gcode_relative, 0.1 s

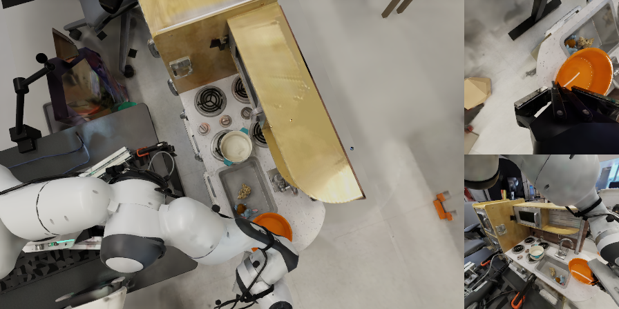R 569 -320 160, 6 28 -96, 55 79 26, 3. Camera 511 -135 1370, 5 16 -99, 96 -30 0

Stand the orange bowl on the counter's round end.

G91 G1 X0.3 Y-3.4 Z-4.0 A0.2 B0.1 C0.0 S0.0
